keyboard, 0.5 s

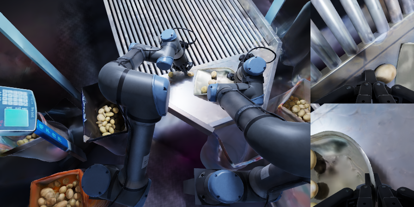R 441 915 534, 17 93 32, 94 -5 -35, 7. L 185 998 642, 41 91 -10, 89 -42 -20, 1. Camera 1014, 0 92 40, 100 0 0

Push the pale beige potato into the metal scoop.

R> r1 x7 L> d18 f1 s4 x1
